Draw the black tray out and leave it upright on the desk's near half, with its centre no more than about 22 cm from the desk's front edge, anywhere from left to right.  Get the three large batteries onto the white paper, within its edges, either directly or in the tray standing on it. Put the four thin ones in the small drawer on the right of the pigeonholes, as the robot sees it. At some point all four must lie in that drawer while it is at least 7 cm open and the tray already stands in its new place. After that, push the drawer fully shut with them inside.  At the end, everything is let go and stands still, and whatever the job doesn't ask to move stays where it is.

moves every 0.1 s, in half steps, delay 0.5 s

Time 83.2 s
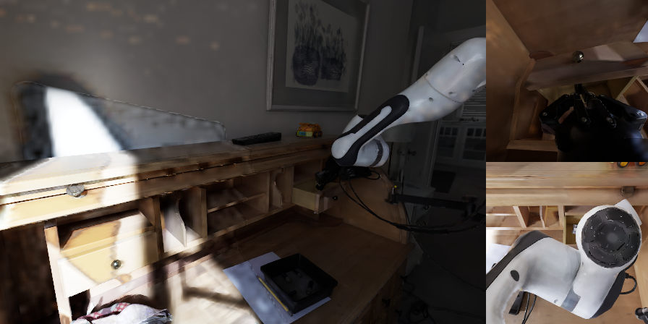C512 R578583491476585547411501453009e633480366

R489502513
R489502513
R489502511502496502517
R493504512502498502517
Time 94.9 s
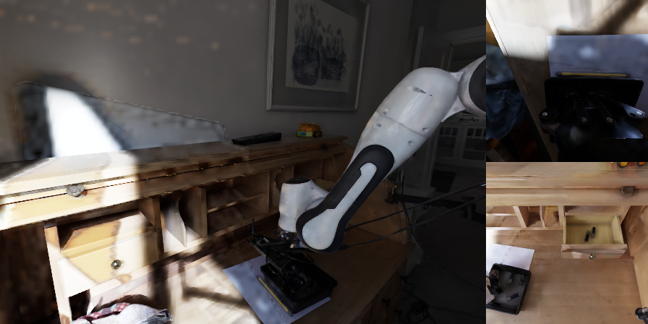C512 R530635402498600500449500586010e606491357

R533346486
R535384486
R531426490
R524464493
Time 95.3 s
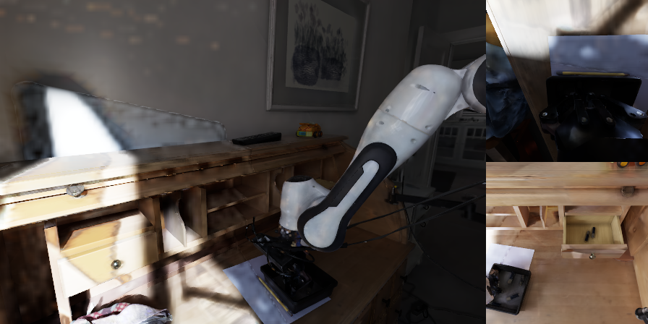C512 R530632402498600500449499586010e608489356

R516488499
R512494503
R508492504
R504490506
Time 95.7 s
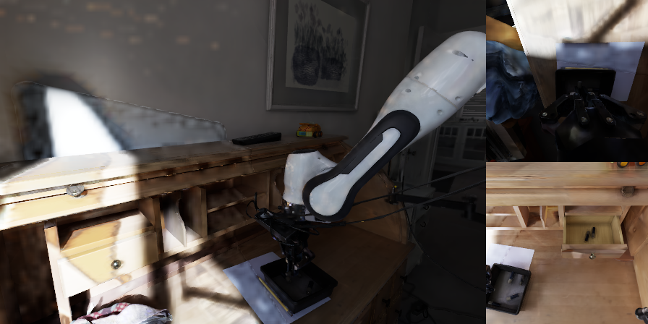C512 R531615401497600499450499586010e616481351

R502488508
R500488508
R498492508
R498496504
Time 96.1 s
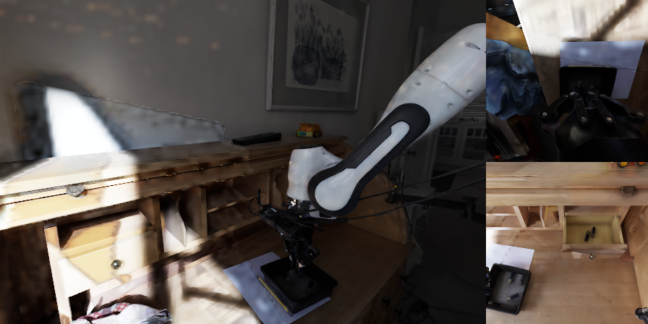C512 R534612399497600499450500586010e619479350

hold
hold
hold
R507488516502492502490
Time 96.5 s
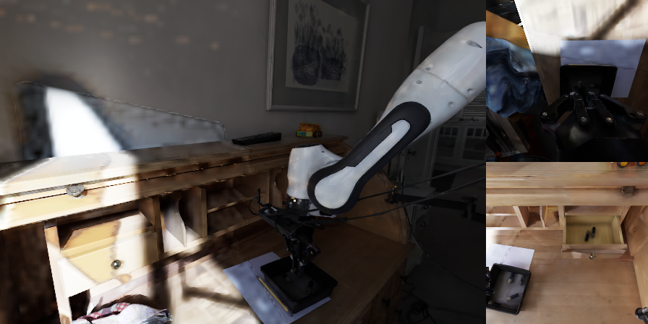C512 R534611400498600499449500586010e620479350

R516474533504484506490
R531450558507470510490
R542432574509458515490
R553420585513452515490
R557418583515450515490
